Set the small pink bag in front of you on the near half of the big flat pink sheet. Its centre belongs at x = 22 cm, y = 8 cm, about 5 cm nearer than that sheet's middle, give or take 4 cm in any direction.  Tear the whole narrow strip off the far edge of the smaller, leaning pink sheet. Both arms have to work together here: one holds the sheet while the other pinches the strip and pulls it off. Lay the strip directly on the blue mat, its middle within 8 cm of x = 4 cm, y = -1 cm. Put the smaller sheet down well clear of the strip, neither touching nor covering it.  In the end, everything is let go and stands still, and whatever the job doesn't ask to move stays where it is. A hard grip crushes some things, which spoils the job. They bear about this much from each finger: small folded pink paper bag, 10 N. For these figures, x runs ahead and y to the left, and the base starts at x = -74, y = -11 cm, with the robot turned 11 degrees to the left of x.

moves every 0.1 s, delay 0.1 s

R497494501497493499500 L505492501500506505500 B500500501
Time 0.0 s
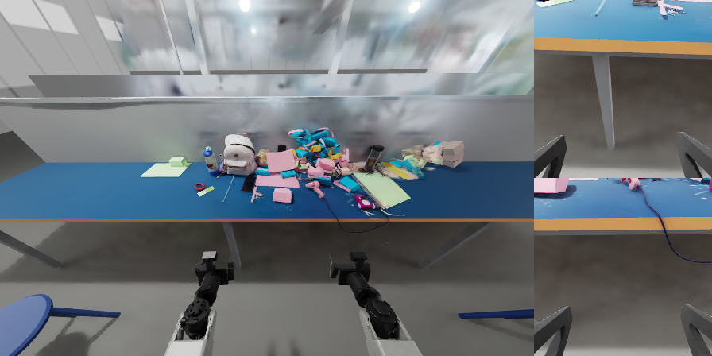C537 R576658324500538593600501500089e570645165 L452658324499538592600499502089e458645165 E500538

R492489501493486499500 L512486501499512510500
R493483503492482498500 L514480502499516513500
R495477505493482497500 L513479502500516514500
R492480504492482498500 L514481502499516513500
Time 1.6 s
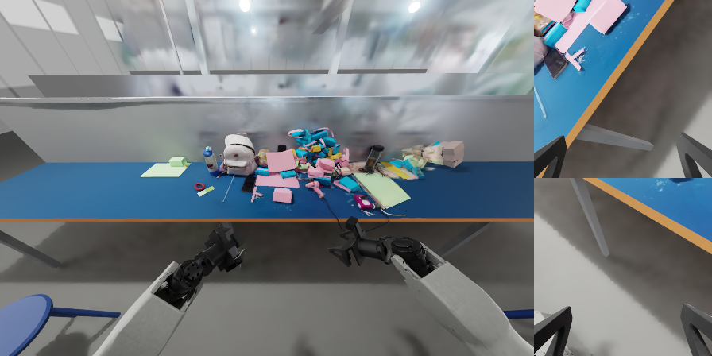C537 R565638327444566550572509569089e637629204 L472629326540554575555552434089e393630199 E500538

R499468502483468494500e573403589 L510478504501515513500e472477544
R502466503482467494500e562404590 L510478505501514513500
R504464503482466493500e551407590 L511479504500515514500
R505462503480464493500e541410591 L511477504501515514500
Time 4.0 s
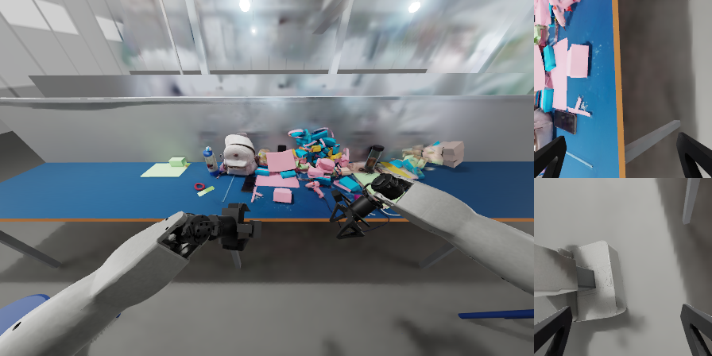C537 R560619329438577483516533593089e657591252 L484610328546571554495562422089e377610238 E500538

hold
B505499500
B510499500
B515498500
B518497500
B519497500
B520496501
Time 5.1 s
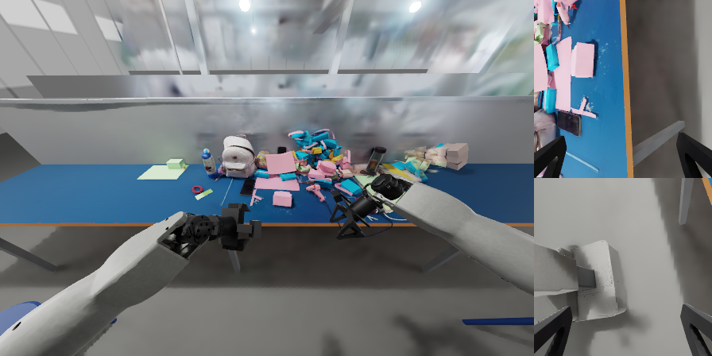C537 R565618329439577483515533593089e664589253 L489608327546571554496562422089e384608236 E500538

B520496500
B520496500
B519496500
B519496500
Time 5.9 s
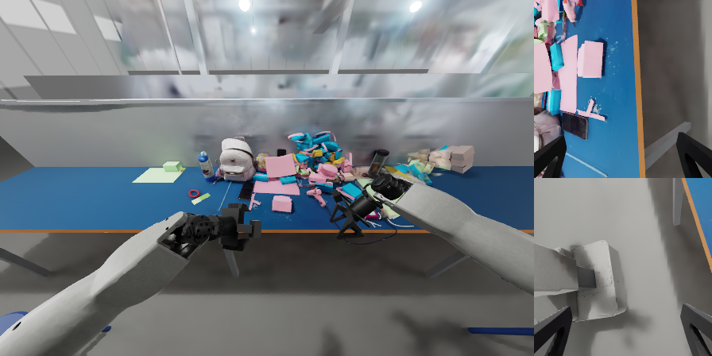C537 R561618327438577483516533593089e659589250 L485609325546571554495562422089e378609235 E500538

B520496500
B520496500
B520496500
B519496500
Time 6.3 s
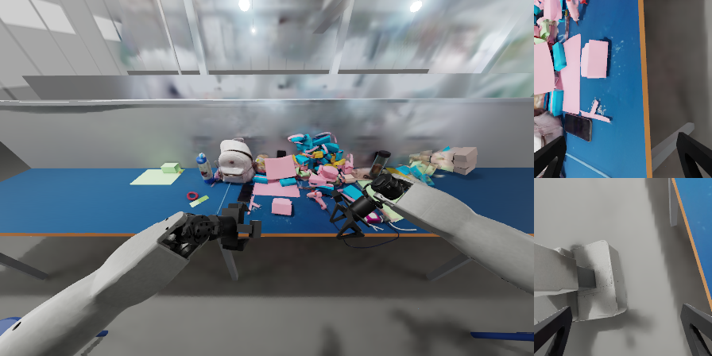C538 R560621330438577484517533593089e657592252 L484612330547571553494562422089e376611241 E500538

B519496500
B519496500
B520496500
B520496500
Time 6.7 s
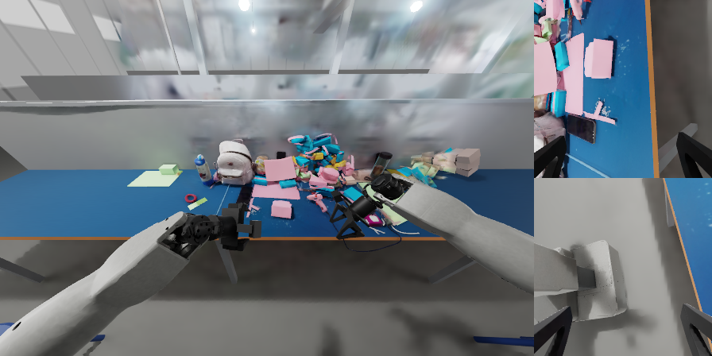C537 R562618330438577484517533593089e659590252 L486609330547571553494562422089e378609242 E500538

B520496500
B520496500
B520496500
B520496500
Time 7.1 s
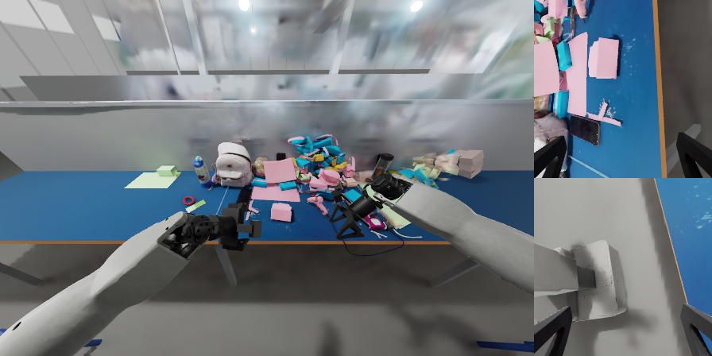C538 R561622330438577483516533593089e658593253 L485612329546571554495562422089e378612239 E500538

B520496500
B519496500
B519496500
B519496500
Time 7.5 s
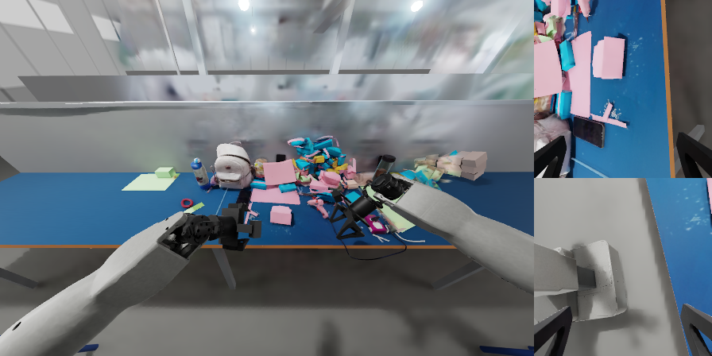C538 R558621332438577483516533593089e656592256 L482611331546571554495562422089e376611241 E500538

B520496500
B520496500
B520496500
B520496500
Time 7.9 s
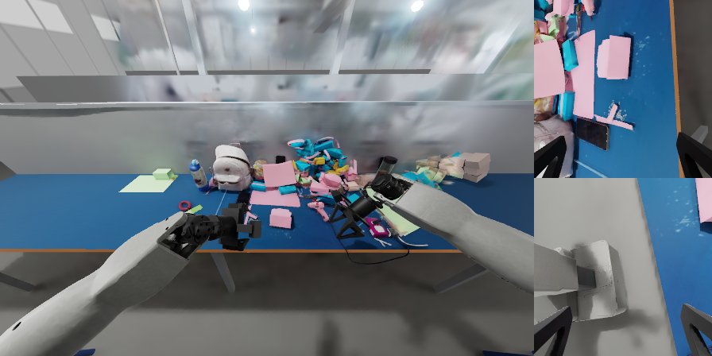C537 R557619331438577483516533593089e655591254 L481610330546571554495562422089e374610240 E500538

B520496500
B520496500
B519497500
B519497500
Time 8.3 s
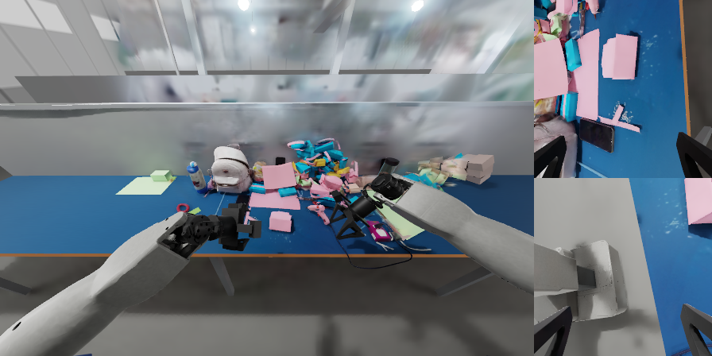C537 R560621329438577484516533593089e658592252 L484611328546571553495562422089e377611239 E500538

B519496500
B520496500
B520496500
B520496501
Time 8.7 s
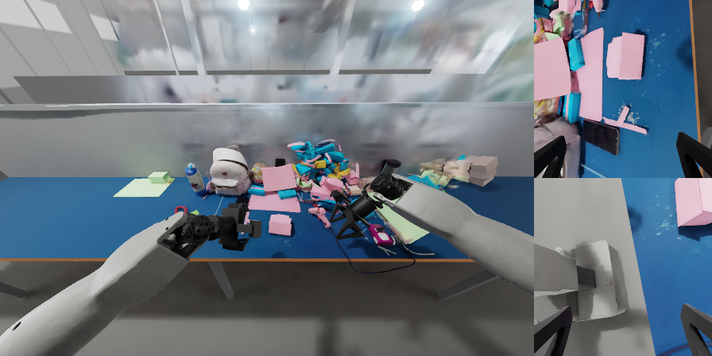C538 R562619326438577483515533593089e660591250 L485610325546571554495562422089e379610234 E500538

B520496500
B520496500
B520496500
B520496500
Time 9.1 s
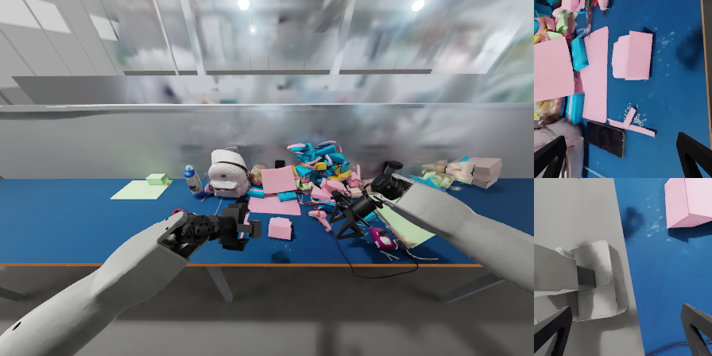C537 R559620329438577483516533593089e657591252 L483610328546571554495562422089e376610239 E500538

B520496500
B519496500
B519496500
B519496500
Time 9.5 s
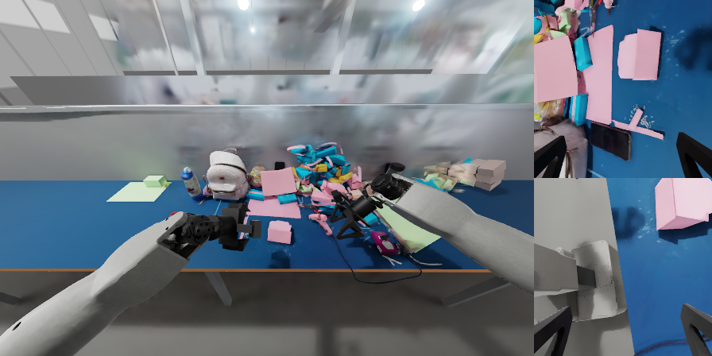C538 R559619330438577483516533593089e657590253 L483610328546571554495562422089e377609238 E500538

B520496500
B520496500
B520496501
B520496500
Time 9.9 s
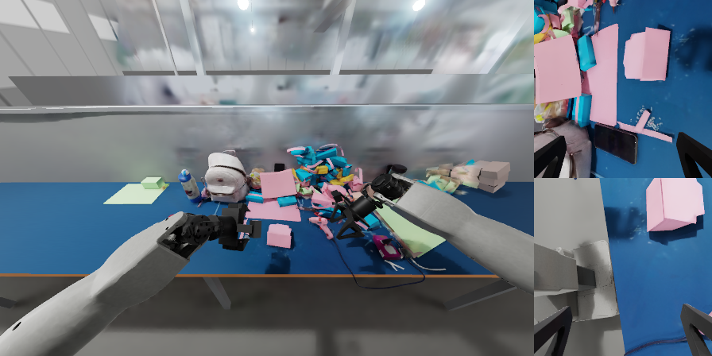C537 R559619331438577483516533593089e656590254 L482609330546571554495562422089e376609240 E500538

B520496500
B519496500
B519496500
B519496500
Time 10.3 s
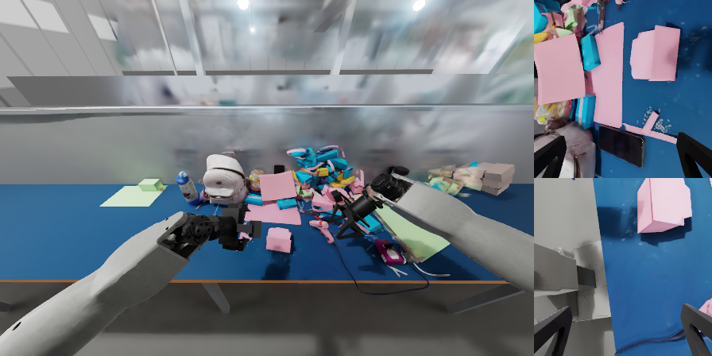C537 R561620329438577484517533593089e658591251 L484611328547571553494562422089e377610239 E500538

B520496500
B520496500
B520496500
B520496500
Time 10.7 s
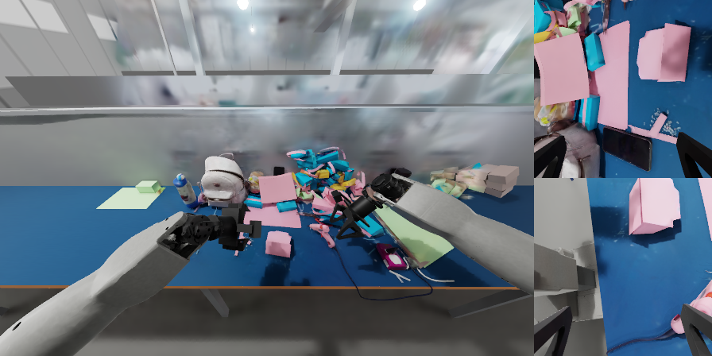C537 R562620327438577484517533593089e658592249 L485611327547571553494562422089e378611238 E500538

B520496500
B520496500
B520496500
B519496500
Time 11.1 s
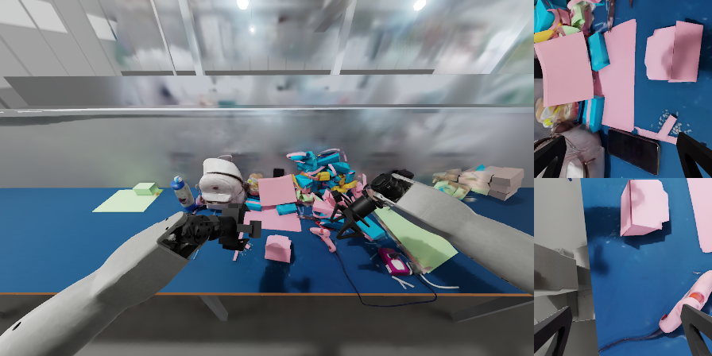C537 R560620331438577483516533593089e657592254 L483611329546571554495562422089e377611239 E500538

B519496500
B519496500
B520496500
B520496500
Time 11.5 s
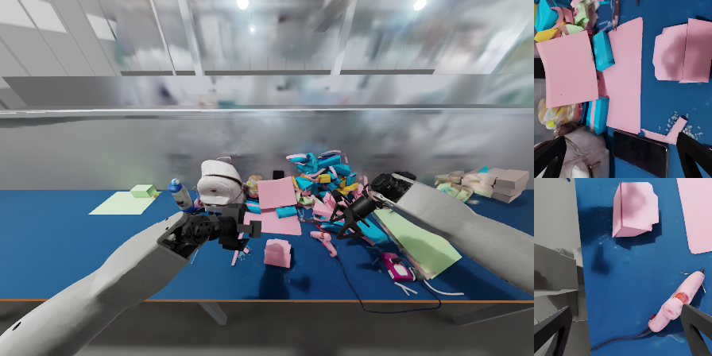C538 R558620325438577483516533593089e656592248 L482611324546571554495562422089e376611234 E500538

B520496500
B520496500
B520496500
B520496500
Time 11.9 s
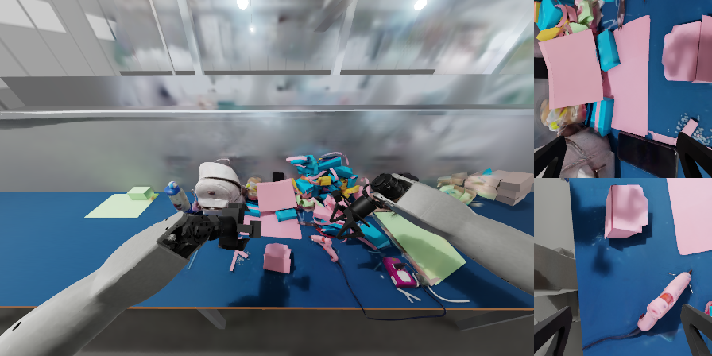C537 R560620328438577483516533593089e657591250 L484611327546571553495562422089e377611237 E500538

B520496500
B519496500
B519496500
B519496500
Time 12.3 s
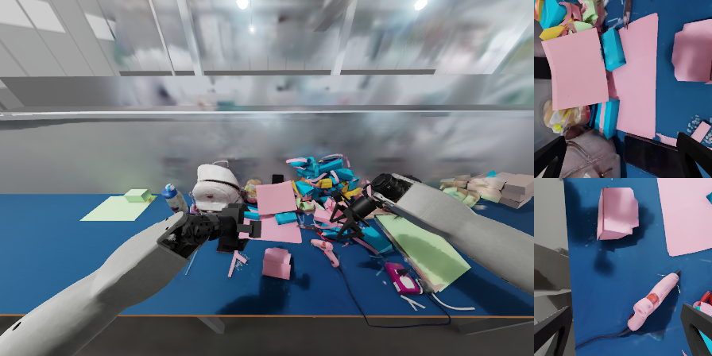C538 R564620333439577483515533593089e663591256 L488611331546571554496562422089e382611239 E500538

B520496500
B520496500
B520496500
B520496500
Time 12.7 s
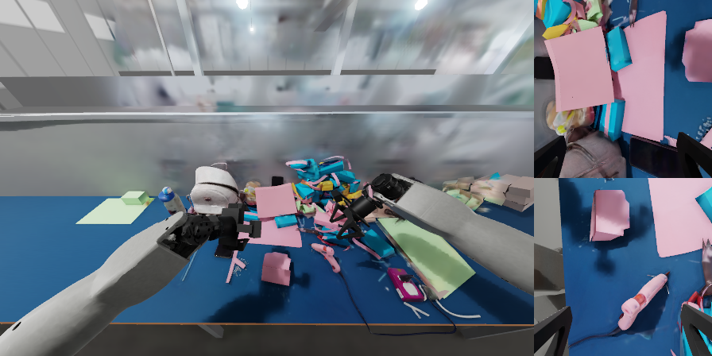C537 R559618329438577483516533593089e657589252 L483609328546571554495562422089e377609238 E500538

B520496500
B519497500
B515497500
B510498500
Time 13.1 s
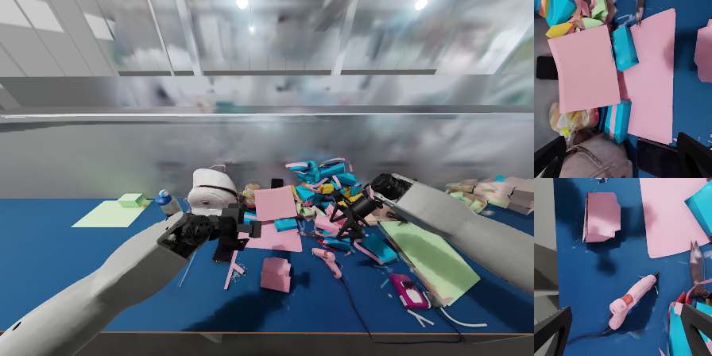C537 R559619330438577483516533593089e657590252 L483609329546571554495562422089e376609238 E500538

B505498500
hold
hold
hold
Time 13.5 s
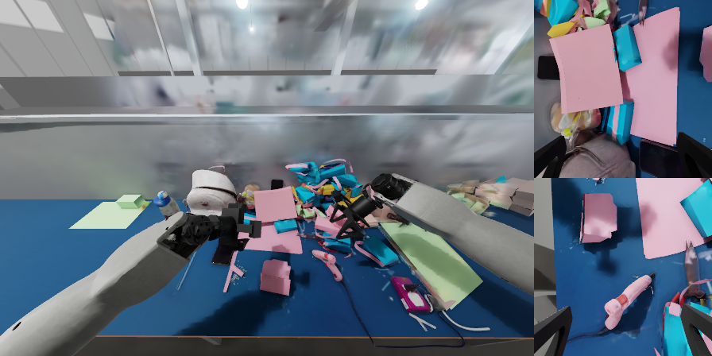C537 R560619331439577482515533593089e658591255 L483610329545571554496562422089e378610238 E500540

E501584
E501584
E500545
hold
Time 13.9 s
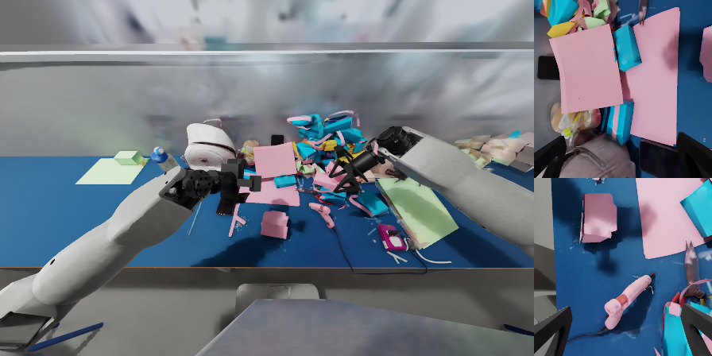C553 R560617329438577483515533593089e658588252 L483608327546571554495562422089e377608237 E500554

hold
L505511509503496502493
L510522518506493503493
L514526521507492503500
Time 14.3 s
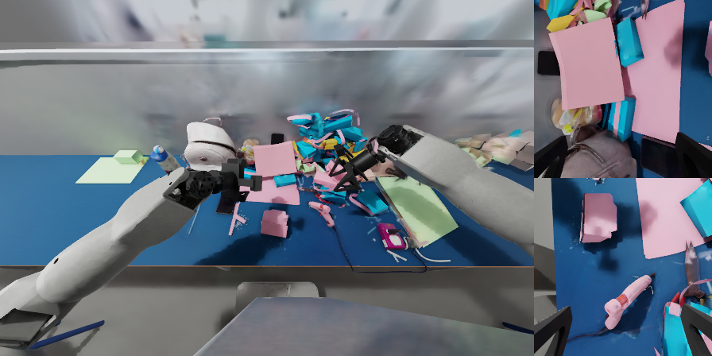C554 R560617329438577483515533593089e658588252 L483611330542570557496564424084e379609237 E500554

L516523521507493502492
L515523523508492503492e530531504
L515523522508492503495e533533502
L518527520507492502492
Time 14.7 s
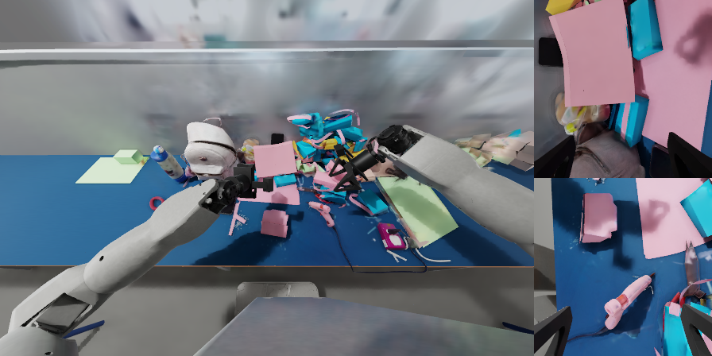C554 R560617329438577483515533593089e658588252 L488620339531565570501573432074e387618240 E500554

L519531518506493502492
L515528520506493502500e536530496
L514525522507492503493e542533493
L517527520507492502493
